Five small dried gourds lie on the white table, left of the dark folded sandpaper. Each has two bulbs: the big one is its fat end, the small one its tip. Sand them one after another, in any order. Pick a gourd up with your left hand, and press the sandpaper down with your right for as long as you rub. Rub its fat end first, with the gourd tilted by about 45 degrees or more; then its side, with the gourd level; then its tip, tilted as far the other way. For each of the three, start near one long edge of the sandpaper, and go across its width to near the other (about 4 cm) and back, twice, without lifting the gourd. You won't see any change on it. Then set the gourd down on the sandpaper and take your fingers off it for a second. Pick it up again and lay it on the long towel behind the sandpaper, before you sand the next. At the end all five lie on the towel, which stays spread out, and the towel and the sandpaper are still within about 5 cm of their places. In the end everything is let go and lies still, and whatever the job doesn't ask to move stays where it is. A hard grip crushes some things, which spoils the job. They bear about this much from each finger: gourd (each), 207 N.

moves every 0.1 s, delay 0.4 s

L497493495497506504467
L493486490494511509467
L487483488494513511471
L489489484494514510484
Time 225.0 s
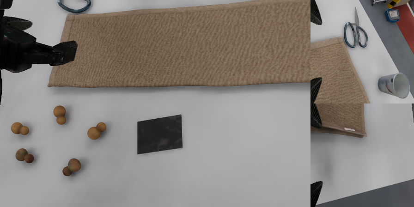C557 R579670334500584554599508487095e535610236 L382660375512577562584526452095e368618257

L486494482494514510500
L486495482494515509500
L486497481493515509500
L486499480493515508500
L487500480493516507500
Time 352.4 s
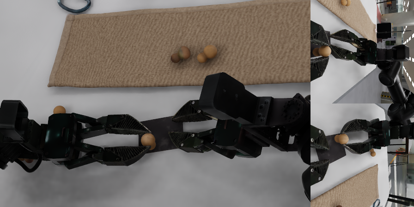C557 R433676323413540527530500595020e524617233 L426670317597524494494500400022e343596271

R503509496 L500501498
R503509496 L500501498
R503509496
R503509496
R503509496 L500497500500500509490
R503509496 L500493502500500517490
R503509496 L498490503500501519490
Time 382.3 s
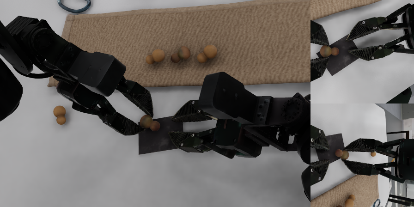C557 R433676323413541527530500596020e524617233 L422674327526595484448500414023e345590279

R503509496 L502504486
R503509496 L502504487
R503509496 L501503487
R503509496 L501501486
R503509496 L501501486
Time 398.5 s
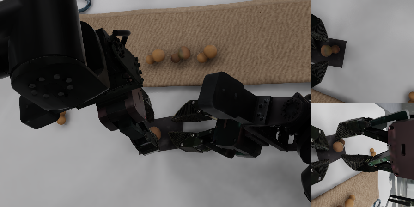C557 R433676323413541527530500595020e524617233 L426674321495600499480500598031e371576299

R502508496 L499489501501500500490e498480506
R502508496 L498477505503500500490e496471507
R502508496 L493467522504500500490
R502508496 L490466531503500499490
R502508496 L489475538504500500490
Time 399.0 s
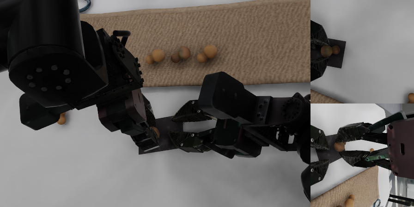C557 R433676323413541527530500595020e524617233 L426674321495600499480500598023e371572301

R502508496 L489485538504500500490e502468504
R502508496 L490492532e504472504
R502508496 L487495534503499501490
R502508496 L488501536503499500490
R502508496 L488503532503500500490
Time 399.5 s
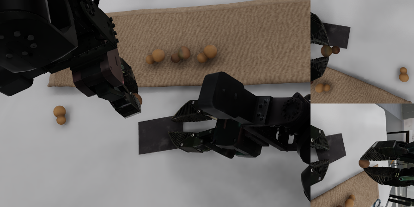C557 R433676323413541527530500595020e524617233 L423660333497600504481495598023e369558303

R502508496 L490508529503500500490
R502508496 L492513524
R502508496 L492514519502499501490
R502508496 L493512515
R502508496 L496508510
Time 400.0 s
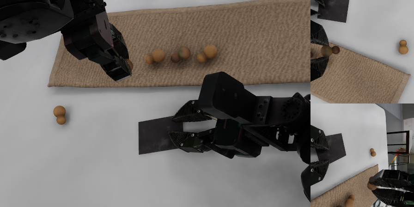C557 R433676323413541527530500595020e524617233 L419660350498600508481491598023e371552304

R502508496 L497508507
R502508496 L498509505501500499490
R502508496 L498509502
R502508496 L496508502501499500490
R502508496 L497507503
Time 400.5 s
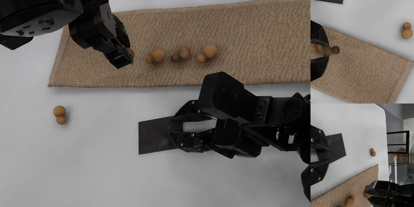C557 R433676323413541527530500595020e524617233 L417666358497599510480489597023e374555305

R502508496 L499507503501500500490
R502508496 L499507504
R502508496 L499504502501500500528
R502508496 L498501501501499500528
R502508496 L499500500500500500524
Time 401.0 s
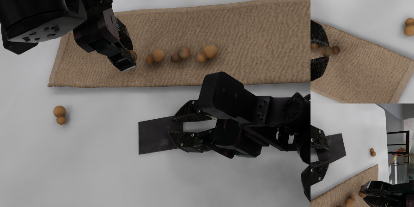C557 R433676323413541527530500595020e524617233 L417670359498599512480488597023e374558305

R502508496 L498500500500500500510
R502508496
R502508496
R502508496
R502508496
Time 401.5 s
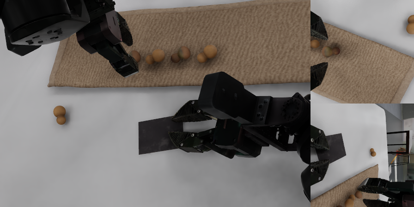C557 R433676323413541527530500595020e524617233 L417671359498599513480487597047e375559304

R502508496
R502508496
R502508496
R502508496 L498491499498492499500
R502508496 L497481497496484498500
R502508496 L493477498497480497500
R502508496 L489479497497480497500
R502508496 L484484493495481497500
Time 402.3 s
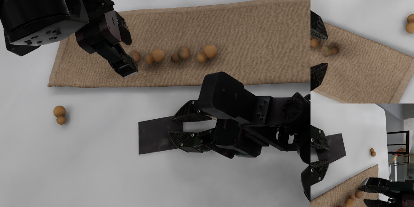C557 R433676323413541527530500595020e524617233 L416671359498599512478488597048e374558304

R502508496 L484488491495481498500
R502508496 L481491490496480499500
R502508496 L482493489495480498500
R502508496 L480495488495480498500e489496497
R502508496 L480496488495481499500e489494497
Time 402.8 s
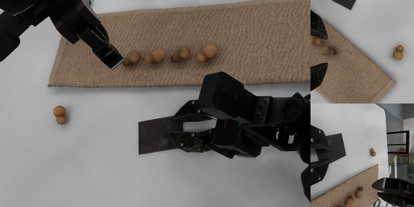C557 R433676323413541527530500595020e524617233 L410661356499600504447496584048e371557304

R502508496 L477497490495481500500
R502508496 L478499489495481500500
R502508496 L479501488495480500500
R502508496 L479502488494480500500
R502508496 L479503488494481500500e489497496
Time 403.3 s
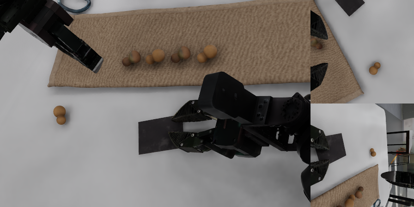C557 R433676323413541527530500595020e524617233 L400658351501600496420503560048e365557303

R502508496 L479504488495481501500e487496495
R502508496 L476505490495481503500
R502508496 L477507489494481502500
R502508496 L487505493497489501500
R502508496 L488506494497491502500
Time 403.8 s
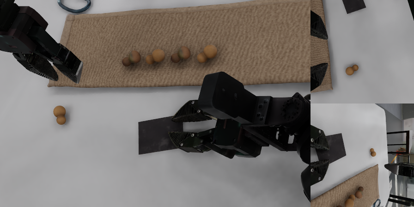C557 R433676323413541527530500595020e524617233 L390658345503599487404507528048e359558300

R502508496 L491507493496489502500
R502508496 L488508493497489502500
R502508496 L492505495498493501500
R502508496 L495506496498495501500
R502508496 L497507497498494501500
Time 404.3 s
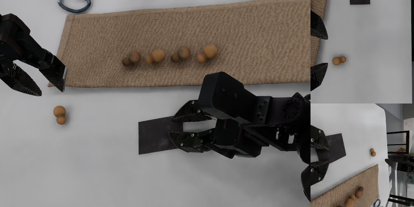C557 R433676323413541527530500595020e524617233 L382660342504598481400504502048e354559298

R502508496 L496508497498494501500
R502508496 L496507497498494501500
R502508496 L496507497498494501500
R502508496 L496507497498494501500
R502508496 L496505498499496501500
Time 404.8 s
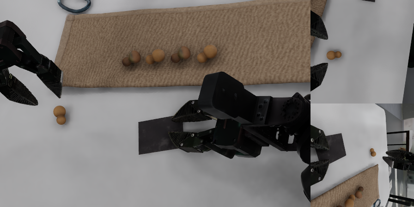C557 R433676323413541527530500595020e524617233 L378663340504598478401502489048e352561297

R502508496 L498503499
R502508496
R502508496
R502508496
R502508496
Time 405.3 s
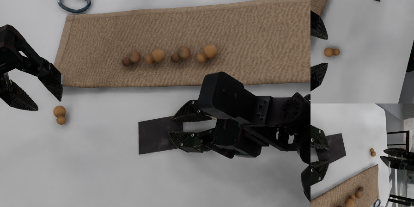C557 R433676323413541527530500595020e524617233 L376666339505597476402500480048e352563296

R502508496
R502508496
R502508496
R502508496 L500510500
R502508496 L499520499
R502508496 L498520497
R502508496 L499516499
R502508496 L500510500
R502508496 L500506500
R502508496 L499502500500500500460
R502508496 L500500500500500500460
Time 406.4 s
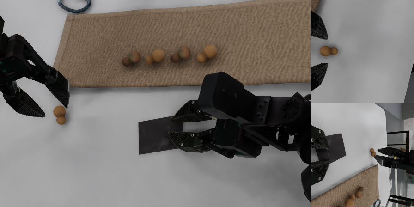C557 R433676323413541527530500595020e524617233 L376673339505597476402500480048e355566297

R502508496 L500499500500500500461
R502508496 L500499500500500500479
R502508496 L500499500500500500479
R502508496 L500499501500500500479
R502508496 L503489500500493495490
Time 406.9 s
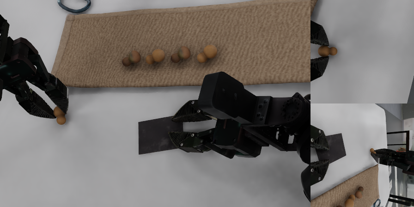C557 R433676323413541527530500595020e524617233 L376675339504597476402500480022e357568297

R502508496 L506479498501486491490
R502508496 L508478497501484490490
R502508496 L517480493500485489490
R502508496 L521484491498485489490
R502508496 L520487490498485490490
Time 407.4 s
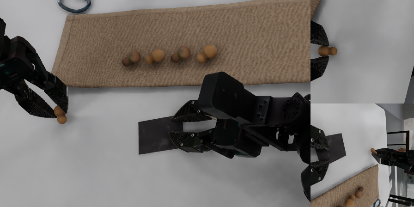C557 R433676323413541527530500595020e524617233 L377672338510597477404504473022e353567296

R502508496 L523490490497486490490
R502508496 L524492489496486489490
R502508496 L524495489496486489490
R502508496 L523497488495486489490
R502508496 L524499488494487488490
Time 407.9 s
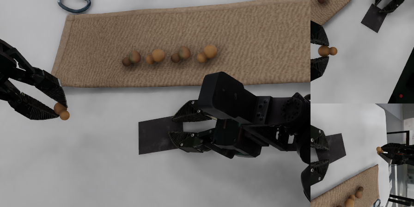C557 R433676323413541527530500595020e524617233 L385664335534592481418520446022e336562286

R502508496 L524500488494487489490
R502508496 L523502487493487489490
R502508496 L523502487492488488490
R502508496 L522505487491488489490
R502508496 L522507487491488489490
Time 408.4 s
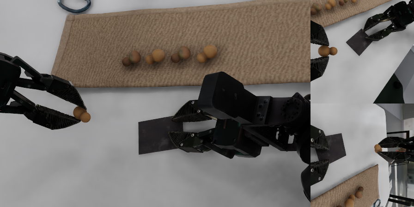C557 R433676323413541527530500595020e524617233 L398661330557581485440529425022e330564279

R502508496 L522508487490489488490e502518494
R502508496 L522509486490490488490
R502508496 L522509488490490487490
R502508496 L521511488489491487490
R502508496 L512509493493495493490
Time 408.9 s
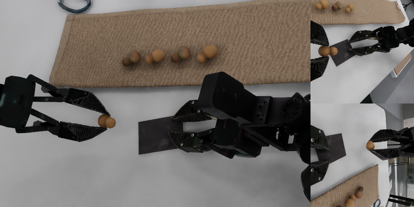C557 R433676323413541527530500595020e524617233 L410662324576565490466526410022e329568276

R502508496 L509509494494497495490
R502508496 L511508497493495492490
R502508496 L512512493493495492490
R502508496 L505508495496497496490
R502508496 L503507498497498497490
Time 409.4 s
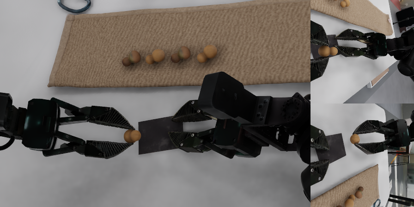C557 R433676323413541527530500595020e524617233 L420666319588548492483515403022e332578275

R502508496 L503506500497498496490
R502508496 L503508497496499496490
R502508496 L502508498496498496490
R502508496 L503507499497498496490
R502508496 L503508498497498496490
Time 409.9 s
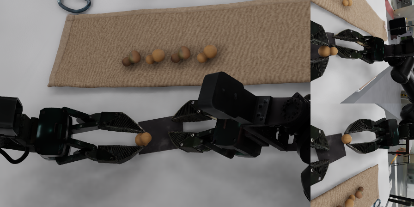C557 R433676323413541527530500595020e524617233 L423670317592538494491507401022e337585275

R502508496 L502506500497498497490
R502508496 L501503499
R502508496 L501502499
R502508496 L501502499
R502508496 L501502499
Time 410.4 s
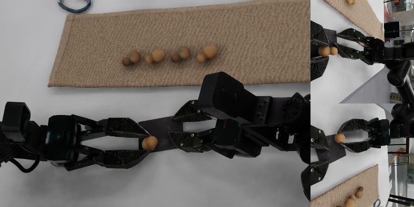C557 R433676323413541527530500595020e524617233 L424673317595531495494501400022e341592274

R502508496 L501502499
R502508496 L501502499
R502508496 L501502499
R502508496 L501502499
R502508496 L501502499e497508488
R502508496 L501502499e495516475
R502508496 Le497520470
R502508496 Le501521470
R502508496 L500502499e504520473
R502508496
